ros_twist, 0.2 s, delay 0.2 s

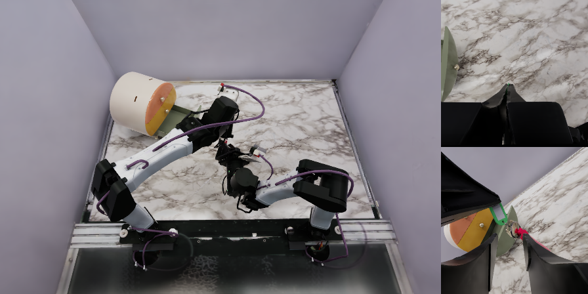R 272 11 195, 100 -1 6, 3 -75 -66, 40. L 318 12 249, 74 -32 -59, -33 -94 9, 2. Camera -173 44 954, 50 -1 -87, -2 -100 0

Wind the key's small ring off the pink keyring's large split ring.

right_twist: {linear: {x: 0.002, y: 0.001, z: 0.000}, angular: {x: 0.00, y: -0.01, z: -0.01}}
right_gripper: {position: 0.040}
left_twist: {linear: {x: 0.006, y: -0.002, z: 0.004}, angular: {x: -0.01, y: -0.03, z: 0.01}}
left_gripper: {position: 0.000}
